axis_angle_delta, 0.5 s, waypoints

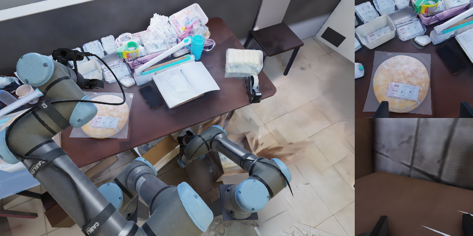R 567 20 -606, 31 52 -80, -64 -50 -58, 88. L 375 339 444, 51 1 -86, 0 -100 -1, 87. Camera -105 16 1074, 47 -1 -88, -3 -100 0

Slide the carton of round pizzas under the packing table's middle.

right position: -1.4 1.1 0.3; rotation: 0.46 -0.32 -0.83 1.9; gripper: 8.8
left position: 0.0 0.0 0.0
